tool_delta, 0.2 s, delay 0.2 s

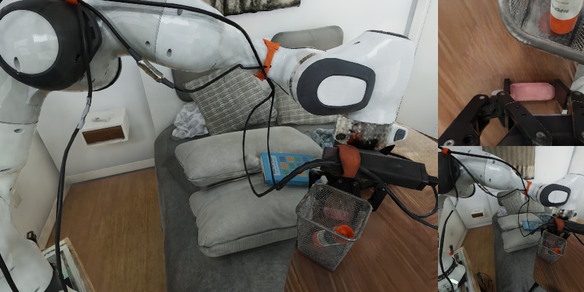R 216 420 384, -10 99 -11, -93 -5 36, 59. Camera 404, -4 52 85, 100 7 0

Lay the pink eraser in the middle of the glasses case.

R499502490499500498460
